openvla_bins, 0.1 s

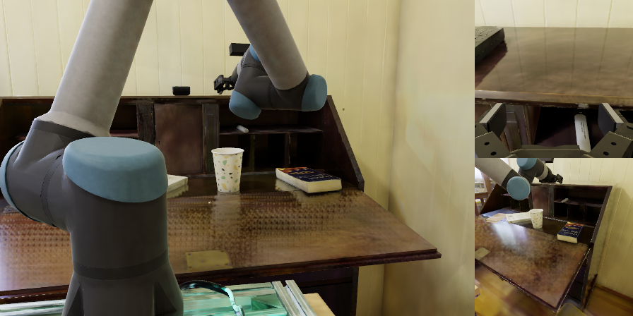R -8 -202 1174, -27 18 95, 96 -4 28, 85. Camera 280, 0 -98 -18

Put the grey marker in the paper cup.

136 145 131 131 129 129 255
